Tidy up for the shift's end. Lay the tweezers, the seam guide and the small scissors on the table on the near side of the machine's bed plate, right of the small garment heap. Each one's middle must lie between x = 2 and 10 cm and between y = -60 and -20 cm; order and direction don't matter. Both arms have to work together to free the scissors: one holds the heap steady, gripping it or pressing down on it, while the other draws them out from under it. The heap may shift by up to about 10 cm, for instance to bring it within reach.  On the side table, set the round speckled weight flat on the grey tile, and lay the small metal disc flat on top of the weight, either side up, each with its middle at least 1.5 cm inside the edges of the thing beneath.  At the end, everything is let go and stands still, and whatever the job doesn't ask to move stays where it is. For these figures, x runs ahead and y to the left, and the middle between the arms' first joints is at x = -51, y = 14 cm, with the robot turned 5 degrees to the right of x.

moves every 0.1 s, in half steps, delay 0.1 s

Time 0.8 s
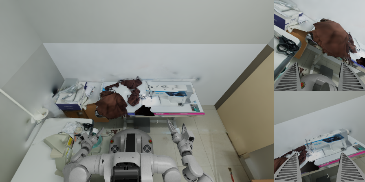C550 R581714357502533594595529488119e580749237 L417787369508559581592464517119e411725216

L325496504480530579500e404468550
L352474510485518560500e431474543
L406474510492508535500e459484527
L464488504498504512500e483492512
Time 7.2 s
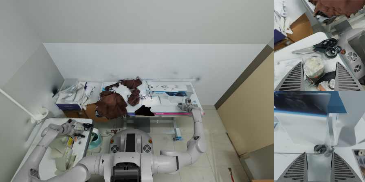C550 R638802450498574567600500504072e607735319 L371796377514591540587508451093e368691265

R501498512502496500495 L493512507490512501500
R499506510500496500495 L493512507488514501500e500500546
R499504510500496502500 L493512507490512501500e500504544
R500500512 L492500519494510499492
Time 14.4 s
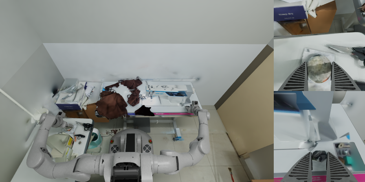C550 R654801443502574567600500497044e610732316 L343801387502596528600500491070e368698291

R513524490 L491514505502482500490
R513524494 L496520500500488498490
R509526495 L500522500500494498490
R504520498 L502516500
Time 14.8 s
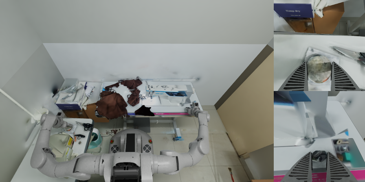C550 R656805442503574567600500495044e609734315 L341804387499596529600501501070e368704291

R500512502 L502510500
R500508500500500500518 L500504500500500500519e500492498
R502504500500502500518 L500502502500500500519e500490498
R502500502500500498517 L500500500500500500518
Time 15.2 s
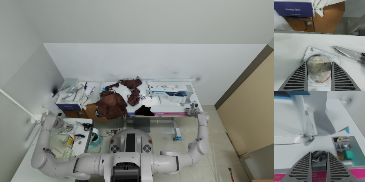C550 R656808441503574567600500495050e609735315 L341806387499596529600500502076e368705291

R502500502500500498505 L502500500502500500505
hold
L504506498
hold
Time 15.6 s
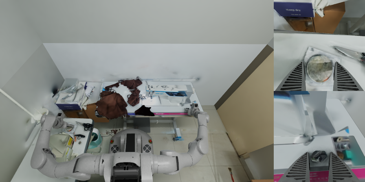C550 R656808441503574567600500495059e609735315 L341806387499596529600501502087e368704291

R500472502 L500472502
R500446502 L500446502
R466434500502498502494 L536436498506492501489
R431442495504494501494 L572442495514484502489
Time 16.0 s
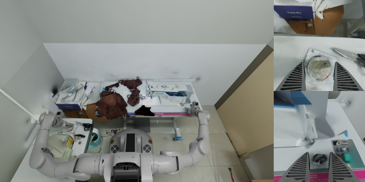C550 R655801442503574567600500495059e610733314 L342799389499595531600500503085e368702290

R408454489502492500489 L594450478515480506481e497488412
R407462483500492498493 L611448466515476506489e498514404
R404458488500490500490 L623436464519472506482e501520397
R404458488500490502494 L631420465523468505489e504514391
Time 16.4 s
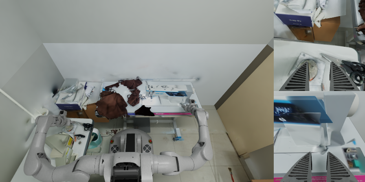C550 R638788442501571570600499500044e612733308 L353791391495591540599501510060e367699281

R404454492502492502490 L634412459525466505482e507506392
R404454492502492500494 L637414451523462503489e508496400
R439476494 L598448445512470502494e507492429
R475494497e505494495 L552484449502482500500e505494459
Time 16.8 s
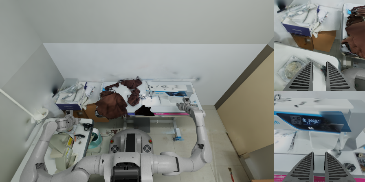C550 R621779441497571571600499505032e612735306 L373777391486584553597500525038e368701269

Re507490495 L513506474
L497502494
R500506496 L498496498
R500508496 L498496498
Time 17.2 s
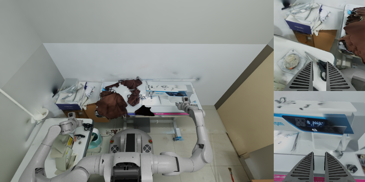C550 R620777441497570571600499505032e612734306 L377777387484584552596500529038e368700264

R500506498
hold
hold
hold
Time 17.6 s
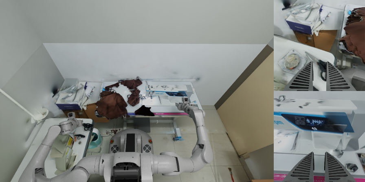C550 R620778441497570571600499505032e612734306 L377776386484584552596500530038e369700263

hold
L500538456490502497500e503502479
L501612351471506492500e517506425
L505660251454508488500e531500381
L499610317467504492500e526496414
L497566367477500495500e521488441
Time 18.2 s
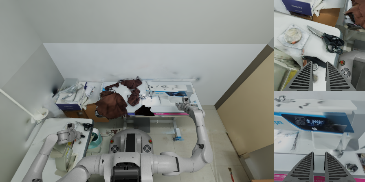C550 R620778441497570571600499505032e612734306 L378795358490593536597500526038e371701251

L496528434490500499500e510492470
L498516464494500499500
L498502496
L498502498
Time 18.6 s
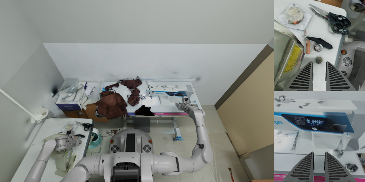C550 R620778441497570571600499505032e612734306 L378801346492595530596500526038e374699245

hold
hold
R493516507500502502500e491512505
R471556528499504504500e467536524
R433594559499506504500e436562548
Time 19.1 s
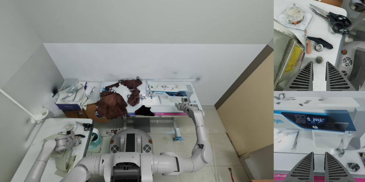C550 R618783441496571570600500505032e610737307 L378801346492595530596500526038e374699245

R382596591e408568572
R338572607506498501500e393560582
R332534604508494499500e399540579
R375500578508494499500e429518559
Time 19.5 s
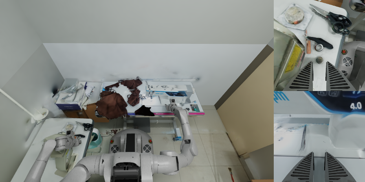C550 R594804455496573569600501505032e595748317 L377801346492595530596500526038e374699245

R445482545506498499500e468504530
R493480521
R505486511
R505490507
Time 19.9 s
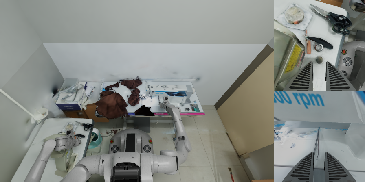C550 R582804462495571570600501507032e587750323 L377801346492595530596500526038e374699245

R505490507
R505490507
R505492505
R502496502
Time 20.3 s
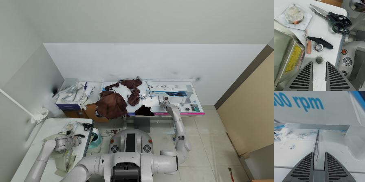C550 R583803462495571571600500506032e587750324 L377801346492595530596500526038e373699245

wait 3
L497516510e494498513
L492546529e485494538
L489552538e482490547
L493526523e489494528
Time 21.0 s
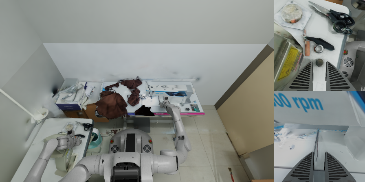C550 R583803462496571571600500506032e587750324 L377807349492595529597500526038e372699248

L497504510
L499498504
hold
hold
hold
L498500502
L498502500
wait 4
R493500507500506500500
R488500514500510500500
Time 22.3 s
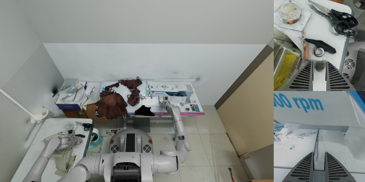C550 R583803462497571571600500505032e586750324 L376809351492595530597500526038e371698251

R478498517500512502500
R480500517500514502500
R482508514500510502500
R486516514e493496511 Le499490504
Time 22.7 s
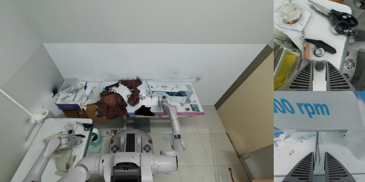C550 R580803465503570571600499497032e580752327 L376809351492595530597500526038e371698251

R498518514e505492507 Le499490504
R502518514
R501514512 L500502500
R499512508
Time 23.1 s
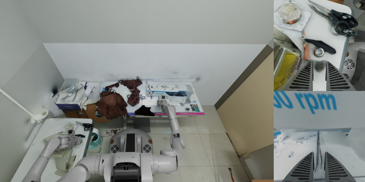C550 R580806468503570571600500496032e579751329 L376809351492595530596499526038e371697251

R499506504500500500468 L500502500500500502462
R496504500500500500468 L500502500500500502462
R496504500500500500487 L502500498500500500480
R498506498 L501500496498500500480
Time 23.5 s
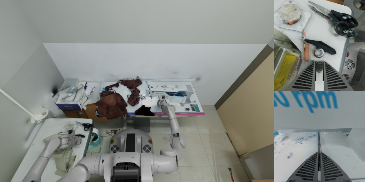C550 R580807469504570571600500495002e579751329 L376809351492595530596500526021e371697252

R498506498 L501500496498500500480
R498504498
R500490498 L502486498
R500474498 L502470498
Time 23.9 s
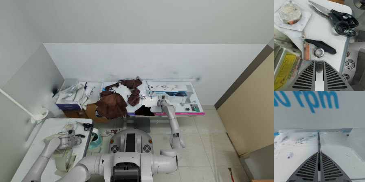C550 R580807469504570571600499495002e580751329 L376809351492595530596500527021e371697252

R503452459498484502499 L501452540506502501490
R507432425500468502499 L500444581510502503490
R523440396500462498499 L497434605515500504490
R522452386498460498499e633442407 L498432609517500504490
